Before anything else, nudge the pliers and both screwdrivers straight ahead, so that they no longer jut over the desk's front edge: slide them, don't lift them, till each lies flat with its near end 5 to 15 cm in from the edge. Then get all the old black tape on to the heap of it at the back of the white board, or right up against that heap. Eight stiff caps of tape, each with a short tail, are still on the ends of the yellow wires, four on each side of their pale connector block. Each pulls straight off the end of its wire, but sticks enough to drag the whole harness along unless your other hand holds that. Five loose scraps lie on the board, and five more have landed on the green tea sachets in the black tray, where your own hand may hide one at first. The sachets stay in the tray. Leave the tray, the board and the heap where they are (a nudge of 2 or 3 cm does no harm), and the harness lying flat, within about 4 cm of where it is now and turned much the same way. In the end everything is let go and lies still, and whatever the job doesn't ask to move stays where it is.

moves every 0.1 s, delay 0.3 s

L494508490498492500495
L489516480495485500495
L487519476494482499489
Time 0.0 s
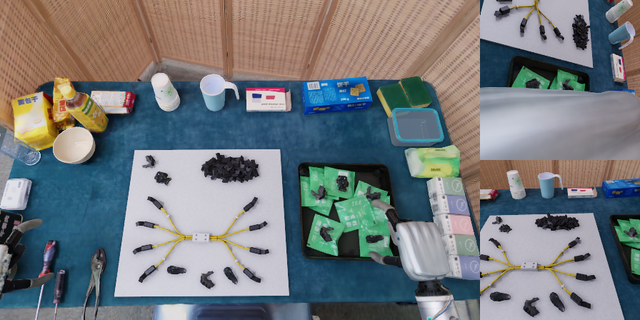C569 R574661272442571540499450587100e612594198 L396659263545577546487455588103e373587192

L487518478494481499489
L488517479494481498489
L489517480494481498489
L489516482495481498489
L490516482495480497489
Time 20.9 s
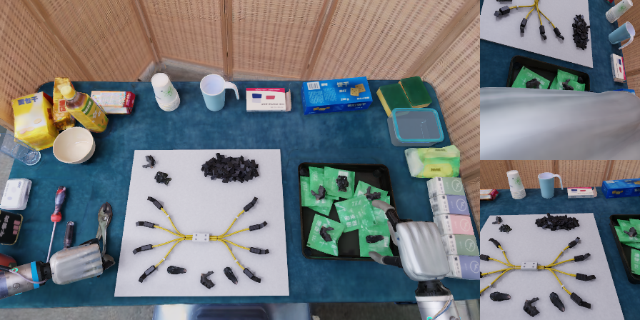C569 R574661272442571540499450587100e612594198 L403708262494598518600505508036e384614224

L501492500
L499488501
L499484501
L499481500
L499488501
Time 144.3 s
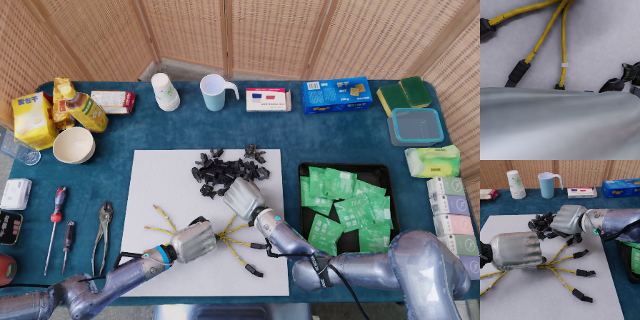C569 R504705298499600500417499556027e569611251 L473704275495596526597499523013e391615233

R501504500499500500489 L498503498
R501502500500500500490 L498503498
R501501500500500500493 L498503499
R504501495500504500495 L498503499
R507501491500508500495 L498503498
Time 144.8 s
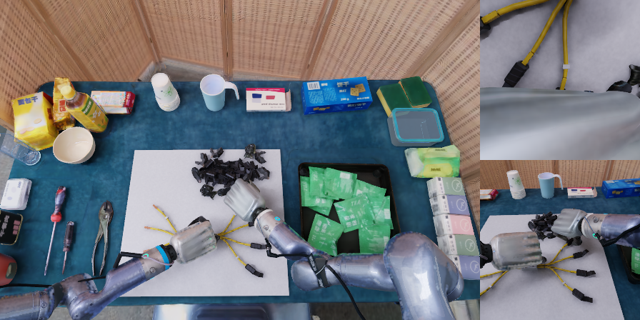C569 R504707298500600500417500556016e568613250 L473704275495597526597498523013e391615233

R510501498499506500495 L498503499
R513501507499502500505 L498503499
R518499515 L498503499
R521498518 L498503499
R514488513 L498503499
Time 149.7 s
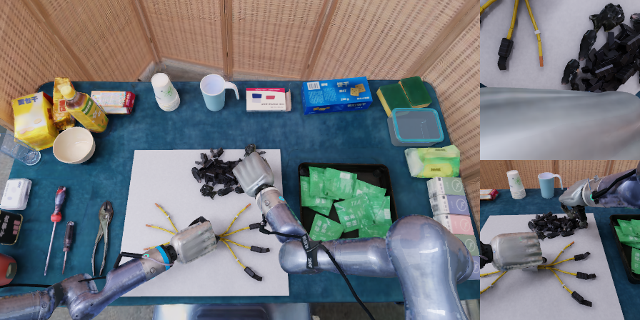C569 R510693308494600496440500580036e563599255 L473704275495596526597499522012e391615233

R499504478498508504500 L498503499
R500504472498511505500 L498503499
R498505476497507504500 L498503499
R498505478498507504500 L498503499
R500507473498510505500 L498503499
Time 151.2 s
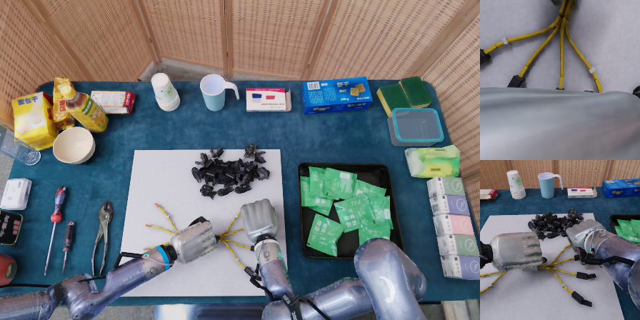C569 R510706282478597493467500595036e559620249 L473704275495596526597499522012e391615233

R499502500500500500489 L498503499
R499501500500500500489 L498503499
R499501500500500500490 L498503499
R507500503500500500492 L498503499
R515500505500500500495 L498503499
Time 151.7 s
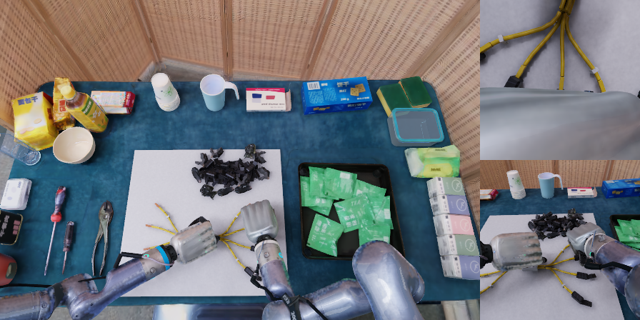C569 R510708281477597492467500595023e559622248 L473704275495596526597499522012e391615233

R523498507500500500495 L498503499
R524497507500500500495 L498503499
R516488505500500500495 L498503499
R508479502500500500505 L498503499
R502475501 L498503499
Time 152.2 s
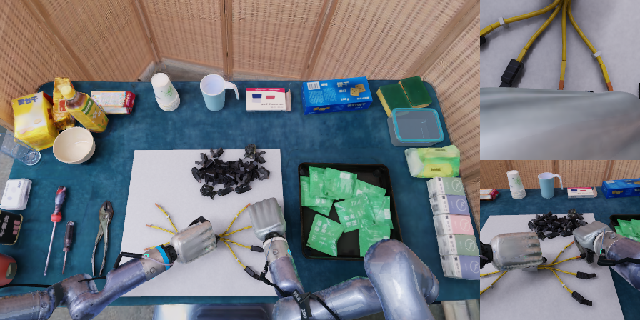C569 R515708283477597492467500594012e563620248 L473704275495596526597499522012e391615233

R502474502 L498503499
R500484502 L498503499
R500494501 L498503499
L498503499
L498503499
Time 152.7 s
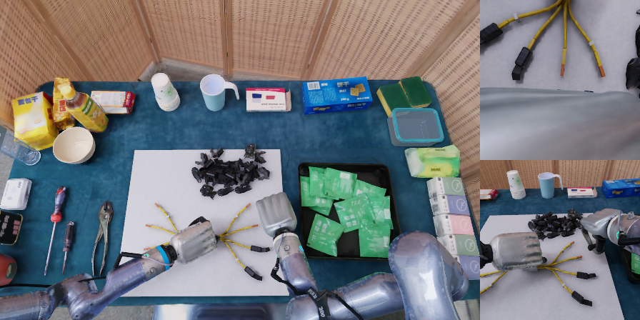C569 R520698284477597492467500594012e569611250 L473704275495596526597499522012e391615233

L498503499
L498503499
L498503499
L498503499
R493497513500499500500 L498503499
R487494525500497500500 L498503499
R483492534501496501500 L498503499
R484494534501496500500 L498503499
R490497520 L498503499
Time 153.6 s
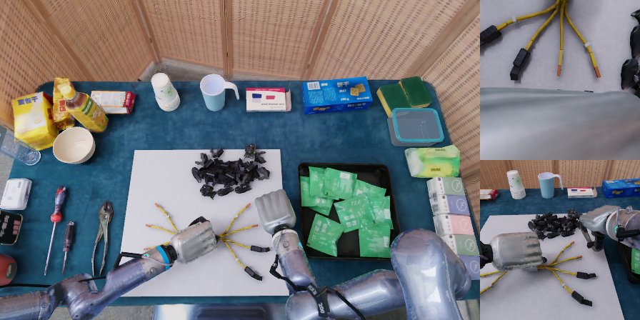C569 R518697287477597491466501594012e568609251 L473704275495596526597499522012e391615233

R489498520500497500500 L498503499
R486499527499496500500 L498503499
R490496522 L498503499
R490498521501497501500 L498503499
R486500526500496500500 L498503499
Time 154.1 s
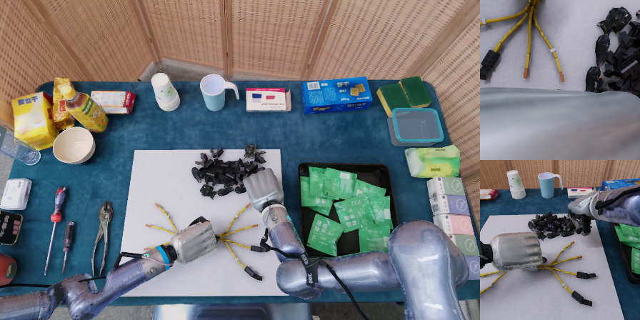C569 R512695300478597490460501592012e565604254 L473704275495596526597499522012e391615233

R489498520 L498503499
R488500520500497500500 L498503499
R485503526499496500500 L498503499
R489500520 L498503499
R490503517500498501500 L498503499
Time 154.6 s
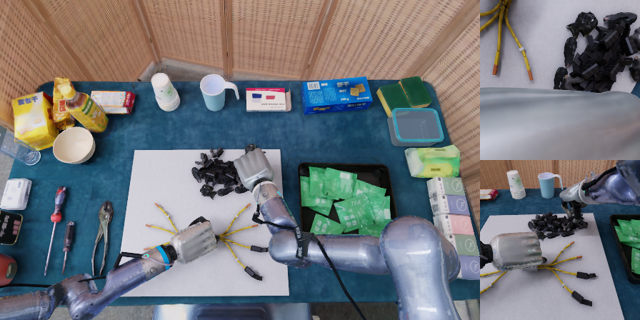C569 R506694312478597490455500589012e560602256 L473704275495596526597499522012e391615233

R487509521500497500500 L498503499
R490511518 L498503499
R494513508 L498503499
R498509501499500501519 L498503499
R499503500499500501519 L498503499
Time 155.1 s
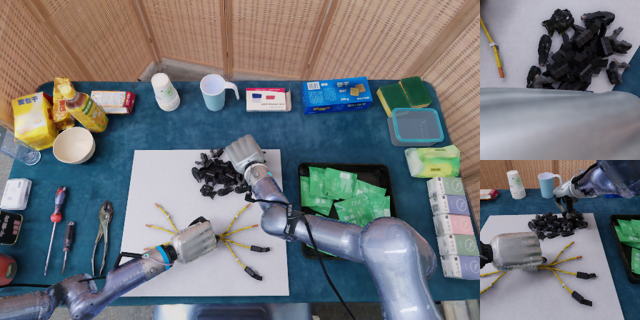C569 R501696322479597489451500587012e555604256 L473704275495596526597499522012e391615233

R500499501500500500510 L498503499
R500498501 L498503499
R500490500500500500520 L498503499
R499483500500500500520 L498503499
R503476496501500500511 L498503499
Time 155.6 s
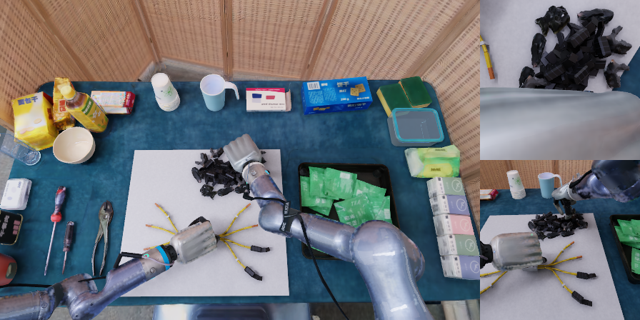C569 R500699324479597488450500587020e553606256 L473704275495596526597499522012e391615233

R506475490 L498503499
R505485492 L498503499
R502495497 L498503499
L498503499
L498503499
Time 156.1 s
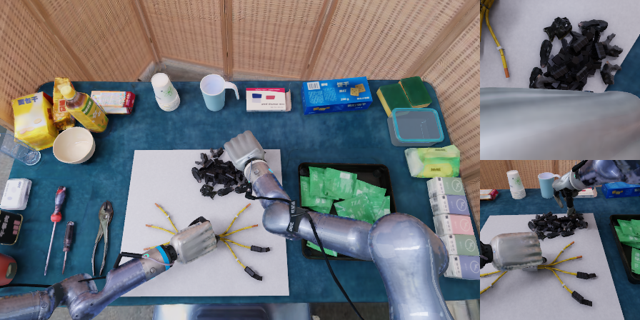C569 R501690322478597489451499587036e556599257 L473704275495596526597499522012e391615233

L498503499
L498503499
L498503499
L498503499
R503500486498503501500 L498503499
R505500472497505501500 L498503499
R506501465497507502500 L498503499
R506502464497509503500 L498503499
R504501478498506502500 L498503499
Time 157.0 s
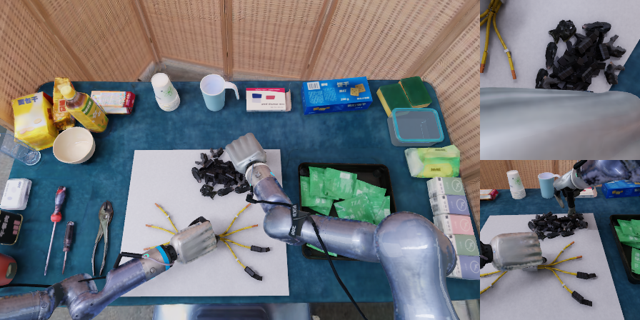C569 R502689317478597488453500588036e557597257 L473704275495596526597499522012e391615233

R502501478498505502496 L498503499
R504503470497508503500 L498503499
R502504476497506502500 L498503499
R502504477497506503500 L498503499
R504503472498509504500 L498503499
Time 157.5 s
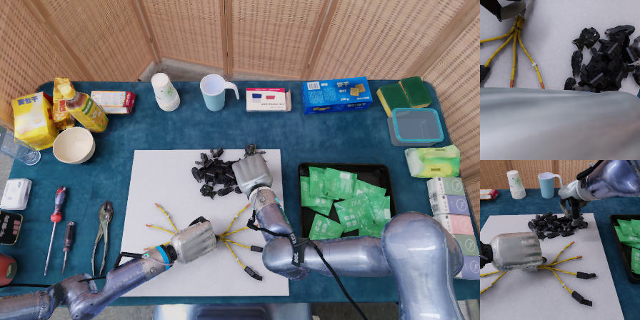C569 R505689303473596487464502593036e559597256 L473704275495596526597499522012e391615233

R502504477498506502500 L498503499
R501504476498506502500 L498503499
R503504471497509504500 L498503499
R501505476497505503500 L498503499
R502504478498505502500 L498503499
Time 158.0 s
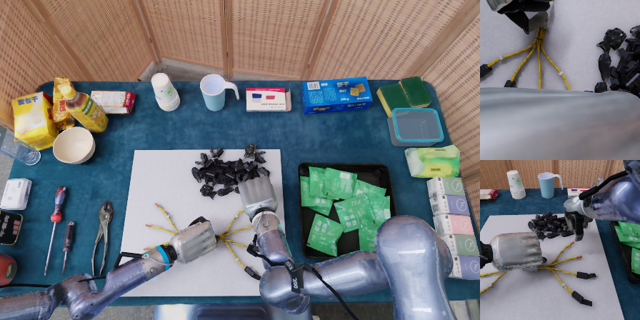C569 R507691291468594487475505597036e559602256 L473704275495596526597499522012e391615233

R504505471498509504500 L498503499
R502506476498506503500 L498503499
R503507478499505502500 L498503499
R504509472499507503500 L498503499
R502509476497505502500 L498503499
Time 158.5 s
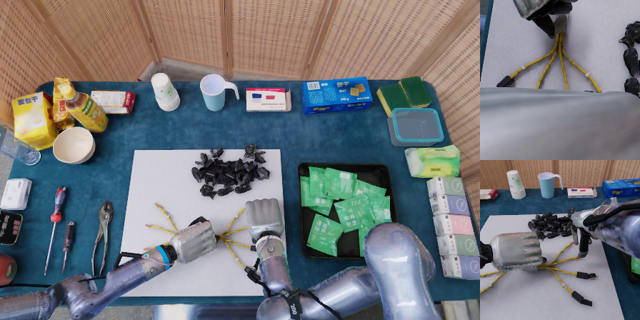C569 R509694278462591487487508599036e558610254 L473704275495596526597499522012e391615233

R501511486498504502500 L498503499
R502516488499505503500 L498503499
R501520489499503501500 L498503499
R500518497 L498503499
R499514501 L498503499
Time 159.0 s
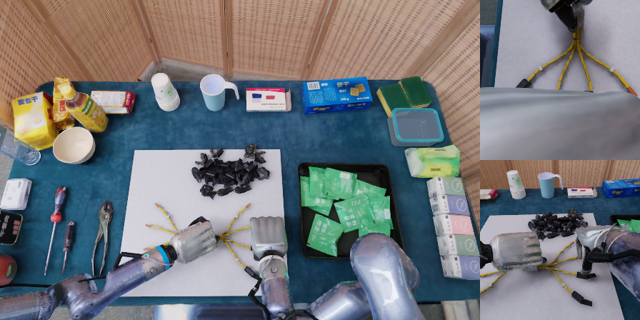C569 R510698268457590489496510599036e556618251 L473704275495596526597499522012e391615233

R500512500 L498503499
R499509499500500501495 L498503499
R499507499500500501495 L498503499
R499505500500500500489 L498503499
R499503500500500500489 L498503499
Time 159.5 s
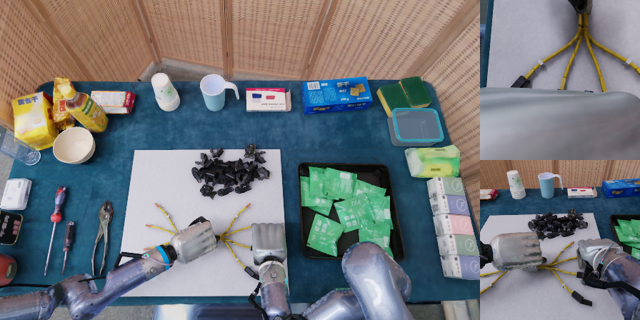C569 R511705267457590489498511599036e555623248 L473704275495596526597499522012e391615233

R499501500500500500489 L498503499
R499501500500500501490 L498503499
R506500499500500501492 L498503499
R514500498500501500494 L498503499
R522499497500501500495 L498503499
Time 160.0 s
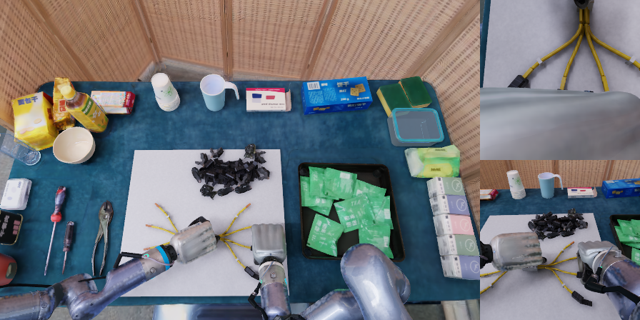C569 R511707266457589489497511599016e556624248 L473704275495596526597499522012e391615233

R525497497500500500495 L498503499
R518488498500500499495 L498503499
R508479499500500500505 L498503499
R502475500 L498503499
R502475501 L498503499
